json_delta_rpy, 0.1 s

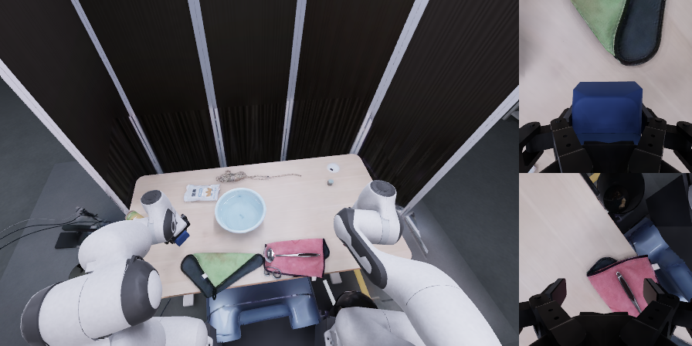R 325 -330 258, 1 -1 -100, -86 52 -1, 85. L 403 390 133, 2 -1 -100, -78 62 -2, 60. Camera -59 37 1149, 62 -2 -78, -3 -100 0

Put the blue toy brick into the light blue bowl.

{"left": {"position": {"x": -0.3, "y": 0.2, "z": -0.2}, "rotation": {"roll": 0.1, "pitch": 0.1, "yaw": 0.2}, "grip": 0.24}}
